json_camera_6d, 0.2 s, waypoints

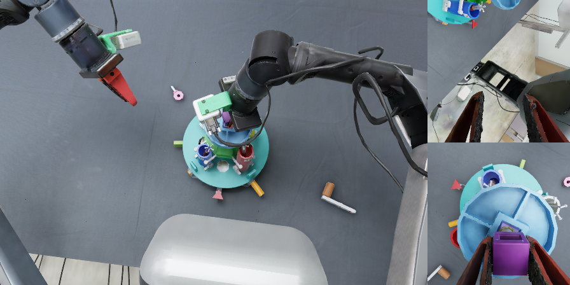R 35 -52 794, -24 33 91, -31 -92 25, 24. L -159 -79 709, 53 69 50, 57 14 -81, 31. Camera 1027, 0 -26 -96
{"right": {"position": [0.035, -0.052, 0.794], "rotation": [-0.918, 0.222, -0.327, -0.311, -0.917, 0.251], "gripper": 0.024}, "left": {"position": [-0.159, -0.079, 0.709], "rotation": [0.628, -0.710, 0.317, 0.571, 0.144, -0.808], "gripper": 0.031}}

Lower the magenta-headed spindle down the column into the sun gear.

{"right": {"position": [0.035, -0.050, 0.799], "rotation": [-0.918, 0.222, -0.327, -0.312, -0.916, 0.253], "gripper": 0.010}, "left": {"position": [-0.159, -0.079, 0.709], "rotation": [0.629, -0.710, 0.317, 0.571, 0.145, -0.808], "gripper": 0.032}}
